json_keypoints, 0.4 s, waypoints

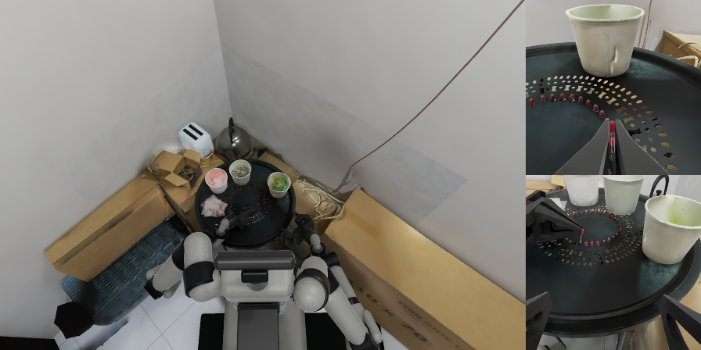R 309 -122 89, 67 66 -34, 70 -71 1, 89. L 395 53 37, 61 -77 -20, -78 -62 0, 4. Camera -172 -37 1305, 51 3 -86, 1 -100 -2
{"right": {"points": [228.3, -201.0, 130.0, 270.8, -83.4, 88.4, 347.2, -160.9, 89.7]}, "left": {"points": [321.8, 144.5, 61.5, 385.5, 45.0, 37.2, 404.5, 60.2, 37.1]}}

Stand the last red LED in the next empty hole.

{"right": {"points": [228.7, -202.5, 128.8, 271.0, -84.7, 86.8, 347.9, -163.3, 87.9]}, "left": {"points": [321.2, 145.7, 58.1, 385.1, 46.5, 33.6, 402.5, 60.2, 33.5]}}
